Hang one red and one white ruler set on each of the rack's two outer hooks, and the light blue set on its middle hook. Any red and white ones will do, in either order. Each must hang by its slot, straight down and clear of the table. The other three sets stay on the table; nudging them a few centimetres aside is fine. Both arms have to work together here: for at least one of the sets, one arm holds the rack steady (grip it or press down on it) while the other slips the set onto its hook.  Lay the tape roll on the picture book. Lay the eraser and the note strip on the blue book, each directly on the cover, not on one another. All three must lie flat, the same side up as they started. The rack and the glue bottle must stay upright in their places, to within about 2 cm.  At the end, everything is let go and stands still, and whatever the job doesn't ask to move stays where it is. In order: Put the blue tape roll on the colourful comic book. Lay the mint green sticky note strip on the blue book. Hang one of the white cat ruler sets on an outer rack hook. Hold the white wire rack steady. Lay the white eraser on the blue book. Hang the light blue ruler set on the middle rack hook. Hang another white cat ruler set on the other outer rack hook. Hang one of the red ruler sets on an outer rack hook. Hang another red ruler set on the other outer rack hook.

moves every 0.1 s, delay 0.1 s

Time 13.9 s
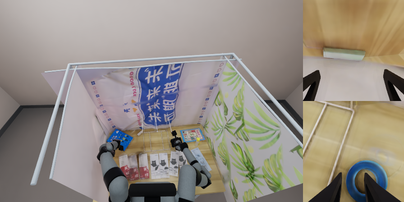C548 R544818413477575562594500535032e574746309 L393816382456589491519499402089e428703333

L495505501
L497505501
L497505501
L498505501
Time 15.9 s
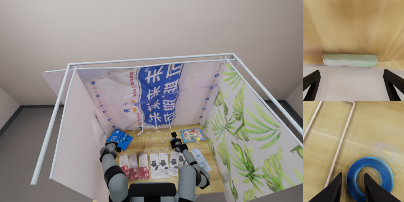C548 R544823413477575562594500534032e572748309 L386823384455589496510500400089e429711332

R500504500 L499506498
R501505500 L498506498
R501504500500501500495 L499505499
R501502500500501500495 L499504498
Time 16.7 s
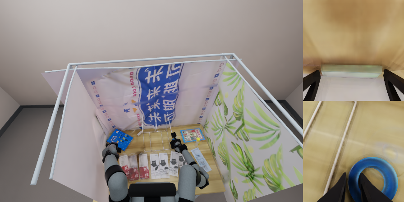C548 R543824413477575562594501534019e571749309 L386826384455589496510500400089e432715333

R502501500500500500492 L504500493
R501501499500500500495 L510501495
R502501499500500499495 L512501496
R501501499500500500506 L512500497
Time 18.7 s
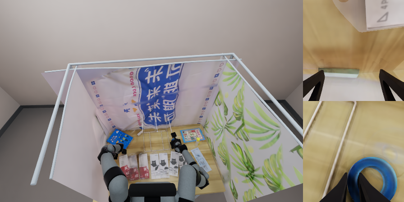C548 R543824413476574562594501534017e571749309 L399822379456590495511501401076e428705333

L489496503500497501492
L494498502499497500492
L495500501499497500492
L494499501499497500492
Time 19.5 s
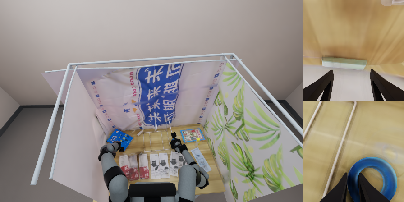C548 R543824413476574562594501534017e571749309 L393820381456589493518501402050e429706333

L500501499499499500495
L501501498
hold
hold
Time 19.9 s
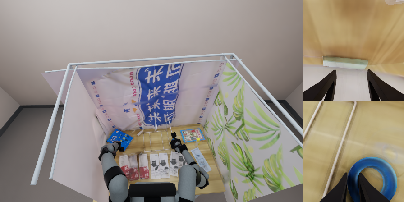C548 R543824413476574562594501534017e571749309 L393820382455589493518501402043e429706333

hold
hold
hold
hold
R506487504500503500500 L496500502500502500540
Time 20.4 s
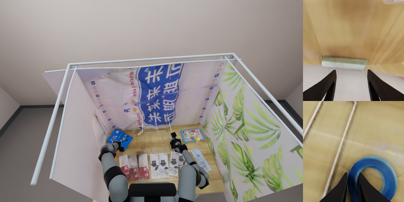C548 R543824413476574562594501534017e572749309 L393820381456589492518500402043e429706333

R512473507500505500500 L493501504500505500540
R514471508501504499500 L492501503500505500533
R524482514502507498500 L492501502500505500513
R532492518501511498500 L492502503500506500505
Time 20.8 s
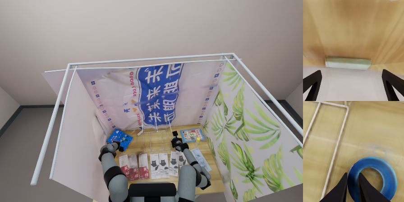C548 R546819413479575563596502529017e573748308 L393821383456590494513500401087e429707333

R534495519500512499500 L488501502500505501500
R529494519501512500500 L488504501500504501500
R529493521502512500500e487502512 L490507501500503501500
R530494520501512500500 L492509500
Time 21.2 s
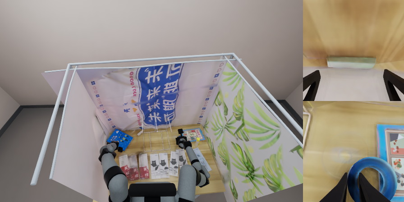C548 R561818419491576565599501512017e572747311 L389821384456590496508499400089e429708332

R525495518501510500500 L497508501
R520494517501509500500 L501507502
R518494516501507500500 L500505502
R517492515502506499500 L501504502
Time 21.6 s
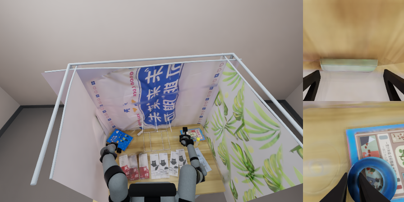C548 R571819424500576565600501498017e568746316 L387824383455589495508499400089e429711332

R509491512502503499500 L501502502
R503498509501502500500 L501502502
R502503507e490500507 L500501503
R502503506e490501506 L501501503
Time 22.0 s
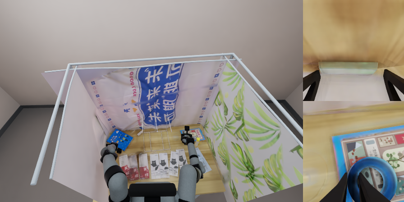C548 R576820426505576565600501492017e565745320 L387825383455589495508499400089e430712332

R499502506502501500500 L501501503
R499503505 L501501503
R500500506 L501501502
R501497506 L500502501
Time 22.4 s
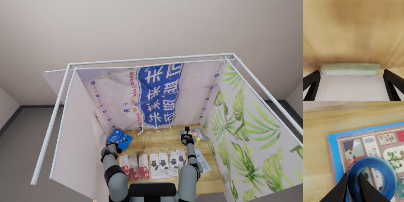C548 R576822427506576565600501491017e562745321 L387825383455589496507499400089e430713332

R500499504 L500503500
R499500503 L500502500500501500495
R499501503 L501502500500501500495
R499499504 L500500501501500500492
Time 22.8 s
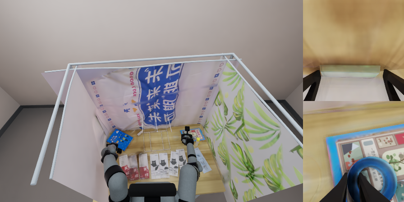C548 R577822428506575566600500491017e562744323 L387826383455589496506499400086e431714332

R499498503 L500500500500500500492
R499498502 L500500500500500500492
R499498502 L500500499500500500492
R499498502 L500500499500500500492
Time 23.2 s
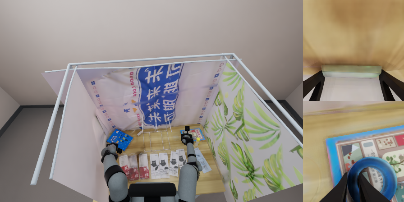C548 R577822428506575566600500491017e561744323 L387826384455589497506500400076e431714332

R499498502 L498500500500499500492
R499498502 L499500500500500500495
R499498502 L500500499500500500506
R499498502
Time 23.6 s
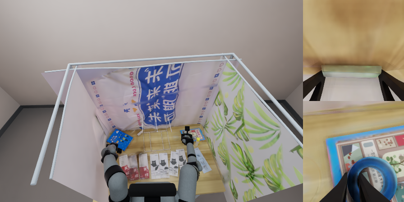C548 R577822428506575566600500491017e561744323 L387826384455589497506500400075e431714332

R499499502
hold
hold
hold
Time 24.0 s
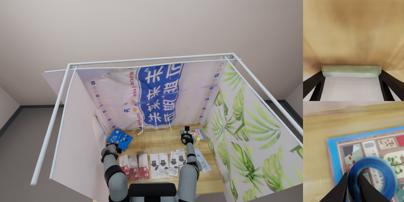C548 R576822429506575566600501491017e561744323 L387826384455589497506500400075e430714332

hold
hold
R500500499500500500518 L512495501
R500500500500500500518 L524489502
R501499500500500500513 L530482507500503500500
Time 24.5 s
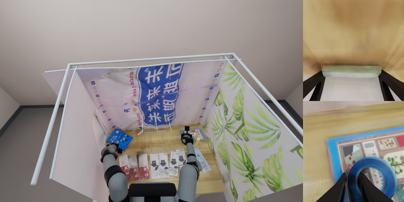C548 R576822429506575566600501491027e561744324 L390826383456590497506499400075e430712332

L527477513501505501500
L522478513501504501500
R500486500 L524487516501509501500
R499473499499499499500 L526494521500514501500
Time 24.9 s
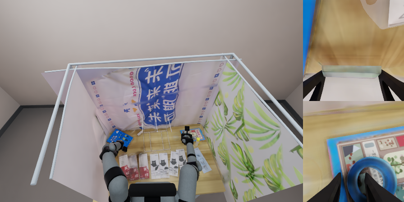C548 R576822429505575566600501491034e562744323 L402819387456590501499500400075e431705334

R503476499 L521498517500512501500
R502484491498494496540 L523498518500512500500
R494487484495489495540 L522496522500515501500
R495493484495490496540 L516496519500512501500
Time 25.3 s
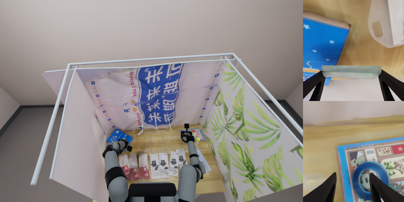C548 R573812428502576565600499498057e567745319 L412819393457590508481500402075e435704336

R496496486495490496523e512500489 L520496520501512501500
R492497483494487495511e514498489 L524497522500515501500e507503503
R491498486496488496500 L520498519500512501500e505503502
R493498485495487495500 L513507511500506500500
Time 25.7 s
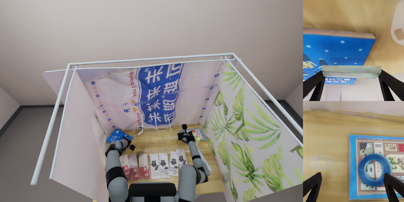C548 R569809423496580560599494514089e572744314 L421817402459589518462501408075e439705337

R492498481493485493500 L505517505499504501500
R489495480493482493500 L503516501
R490491484494482493500 L502508500
R494489485494482492500 L502504501
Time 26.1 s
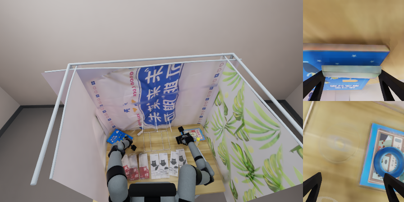C548 R563810414489585551592490537089e579740312 L423822404459589519458499409075e441710337

R492491484494482492500 L501503502
R492492484494482492500 L499502501
R492492484494482492500
R492491484494482493500 L499499502
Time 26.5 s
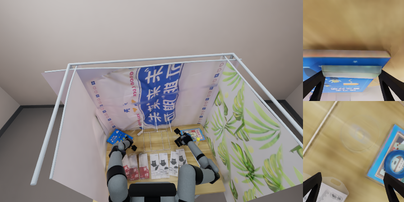C548 R558808407486591539578486561089e584731313 L424823404459589519457499410075e442711337

R492490485494482493500 L499499502
R492490485494482493500
R491490486494482493500
R490490487495482493500
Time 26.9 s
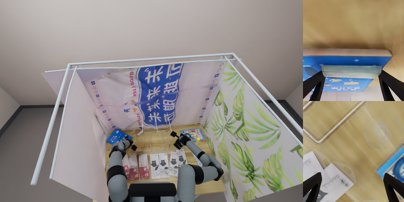C548 R553806400485595526558487580089e587723315 L424823404459589519457500410075e442711337

R490490487495482493500
R490491486495481494500
R491492487495481494500
R493493488496481494500
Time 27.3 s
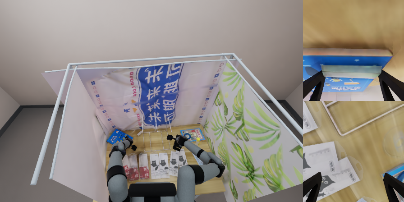C548 R548804393488598514534491594089e587715317 L424823404459589519457500410075e442711337

R493493488496481495500
R493494488497481495500
R494495489497481495500
R495497490497481496500
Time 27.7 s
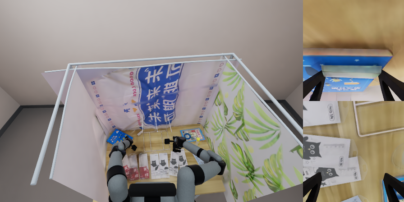C548 R545802387493600506507495600089e587710318 L424823404459589519457500410075e442711337

R496497491498480496500
R499499491498480496500
R500500491498481496500
R501501493498481497500
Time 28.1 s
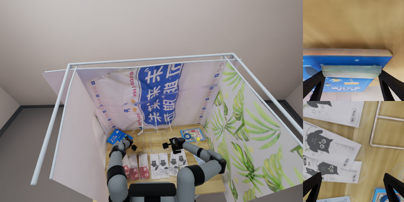C548 R541802383496600501477498597089e587706318 L424823404459589519457500410075e442711337

R503502494498480497500
R505502495499480497500
R505503495499481498500
R506504496499481498500
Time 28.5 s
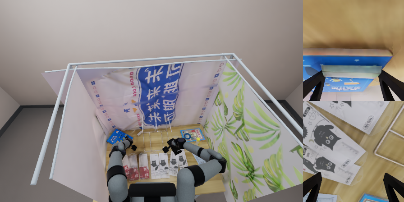C548 R541803380498600499450500587089e587704319 L424823404459589519457500410075e442711337

R507504496499481498500
R505505496499480498500
R504505497500480499500
R504506498500480499500
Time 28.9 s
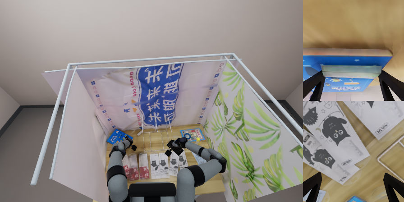C548 R543804379502600497428503569089e586704319 L424823404459589519457500410075e442711337

R500506497499480500500
R499506498500480500500
R500507499500480500500
R501509499500480500500
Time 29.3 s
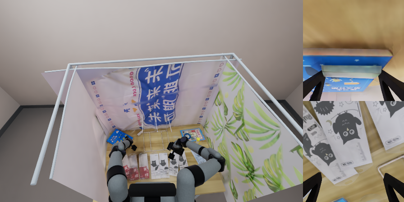C548 R545807377504600497411505546089e585704320 L424823404459589519457500410075e442711337

R500511498500480500500
R499514498500487500500
R498515499500494501500
R497516499499497501500
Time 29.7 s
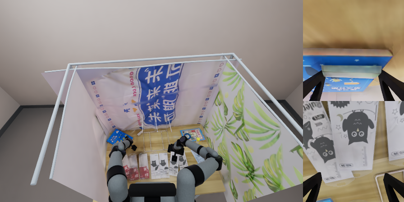C548 R546811377505600498403506525089e583706322 L424823404459589519457500410075e442711337

R498513499499497501500
R497510500
R497507500
R498507500500499501500
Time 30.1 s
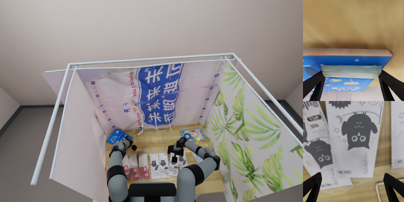C548 R546816376505600498403506522089e581710323 L424823404459589519457500410075e442711337

R498507500
R499506500500498501500
R498506499
R498505500
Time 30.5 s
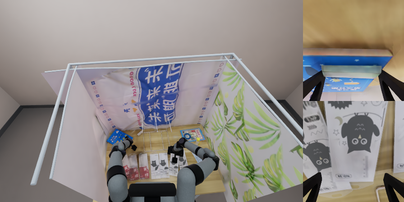C548 R546818376505600498402505520089e580711324 L424823404459589519457500410075e442711337

R498503500
hold
hold
hold
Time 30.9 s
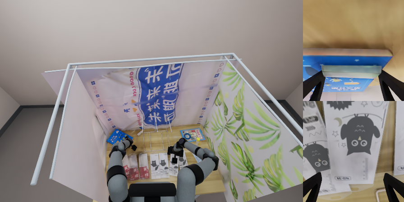C548 R546819376505600498402505520089e580712324 L424823404459589519457500410075e442711337

hold
hold
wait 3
R500511498500499499500 L500500500500500500516
R500521497 L500500500500500500516
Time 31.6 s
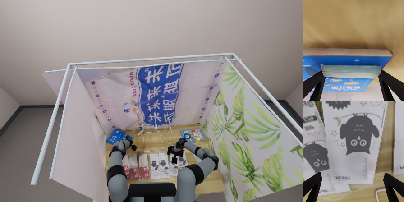C548 R546819376505600498402505520089e580712324 L424823404459589519457500410077e442711337

R499519495 L500500500500500500511
R498511497
R499504501 L505486499500499498495
R500504503 L509472498499498496495
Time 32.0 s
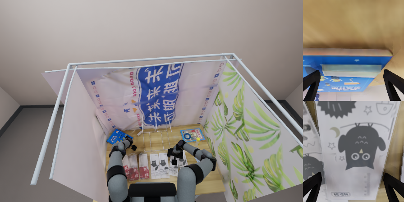C548 R545825374505600497402505518089e578716324 L425823404460590519457500410088e442710337

R500503504 L508468501500499496492
R500503504 L510480500500495493492
R500503504 L521494493498492488492
R500503504 L522502492497494489492
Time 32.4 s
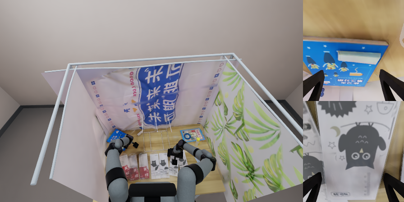C548 R545825374505600496402505518089e578716324 L430814404468593517461503408076e438701337

R500503503 L527502493497495488492
R500503503 L532501493497493485492
R500503504 L524501493497495489492
R500503504 L522501493497494489492
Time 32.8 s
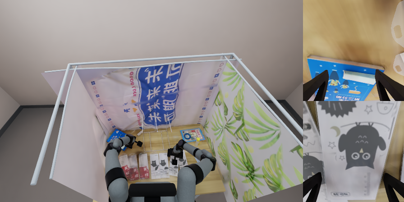C548 R545825374505600496402505518089e578716324 L443814402484598512470507405064e437700337

R500503503 L529502491496492485492
R500503504 L524502492497495489492
R500503504 L524503491497495489492
R500503503 L530503491497492485492
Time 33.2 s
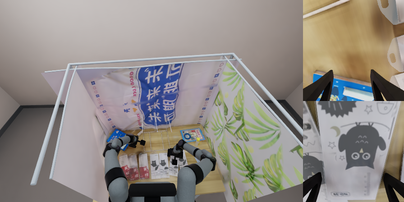C548 R545825374505600496402505518089e578716324 L452815400499600508479508403050e435701337

R500503504 L523502493498495488492
R500503504 L523502493498495488492
R500503503 L529502492497492485492
R500503503 L523501494498495489492
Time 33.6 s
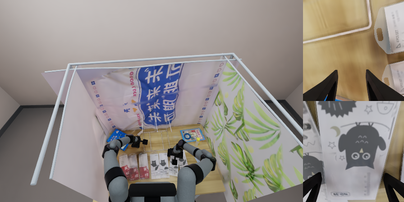C548 R545825374504600496402505518089e578716324 L462815398517598505489507401037e434703336

R500503504 L525503492497495489492
R500503504 L531501493497493485492
R500503504 L525501494498495488493
R500503503 L524503492498495489500
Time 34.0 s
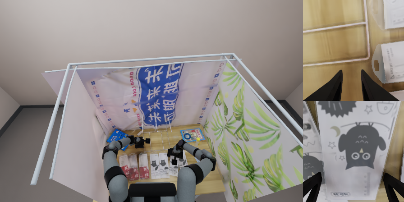C548 R545825374504600496402505518089e578716324 L474815396534594504498505400024e432706336

R500503503 L530502493497493486500
R500503504 L527501494498495488500
R500503504 L527504493498496490500
R500503504 L534504495499496488500
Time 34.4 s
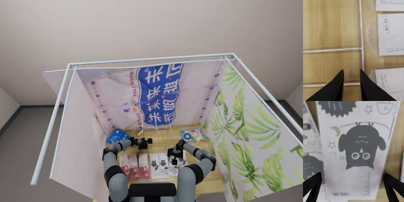C548 R545825374504600496402505518089e578716324 L483816394547588505506502400022e432710335

R500503503 L538504495499496487500
R500503504 L526504494499498492500
R500503504 L518504497499499495500
R500503503 L518503500500499495500
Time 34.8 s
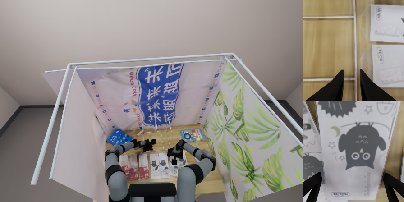C548 R545825374504600496402505518089e578716324 L495818392559581505509500400022e434715335

R500503503 L517503500501499495500
R500503504 L519504496500500496500
R500503504 L514503498500500497500
R500503503 L510502501501500497500
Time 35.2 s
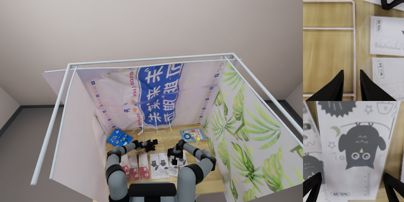C548 R545825374504600496402505518089e578716324 L501819392563577506510499400022e436718335

R500503503 L508502500
R500503504 L507502499
R500503504 L507501499500500499500
R500503504 L506501500500500498500
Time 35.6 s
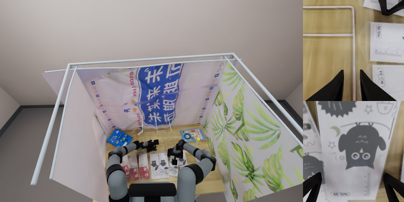C548 R545825374504600496402505518089e578716324 L504819392565575506509500400022e437720335

R500503504 L506502500
R500503503 L505502499
R500503504 L504500499
R500503503
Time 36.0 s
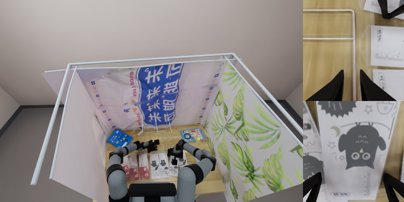C548 R545825374504600496402505518089e578716324 L506820392567574506510500400022e438721335

R500503504
R500503504
R500503504
R500503503
R500503504
R500503504
R500503503
R500503503
R500503504
R500503504
R500503503
R500503503502501499495 L502505499
R500503503502501499495 L503509498
R501503503502501499492 L504510497
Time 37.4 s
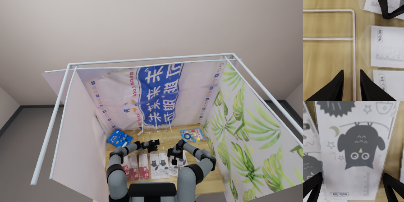C548 R545826375504600497402505518086e578716324 L506821392566575506510500400022e439722335

R502502504502502499492 L504507497
R501502501501501499492 L503505499
R500502498500501499492 L502505500
R500502498500501500492 L501505500
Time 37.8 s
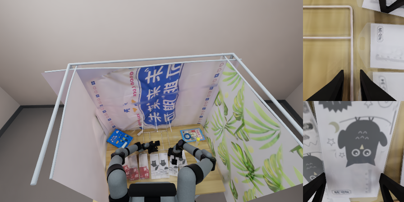C548 R545826376505600499402505519074e578716324 L506824391566575506510500400022e441724335

R500502498500500500492 L501503500
R501502497499500500495 L501502500
R500502498499501500495 L501502500
R499501498499500500506 L502503499
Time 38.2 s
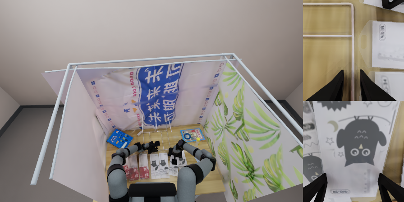C548 R546826376505600499402505519072e578716324 L506825391566575507510500401022e442725335

R500502498 L502504499
R500502498 L502502499500501499495
R500501498 L502501498500501499495
L501500498500500499492
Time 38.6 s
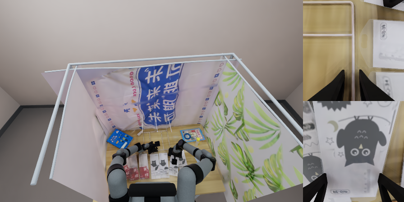C548 R546826376505600498402505519072e578716325 L507826391567574507510500400019e443726334

L500500499500500499493
L500500500500500500494
L501500500500500500495
L501500500500500500495
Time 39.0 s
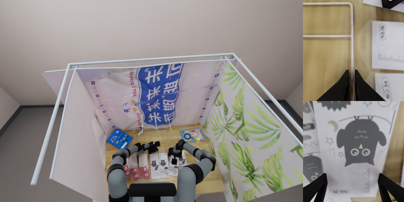C548 R546826376505600498402505519072e578716325 L507826391567574507510500400007e443726334

L500500500500500500495
L500500500500500500495
L499500500500500500495
L500500500500500500506
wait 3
R500484498501500500500
R499467497
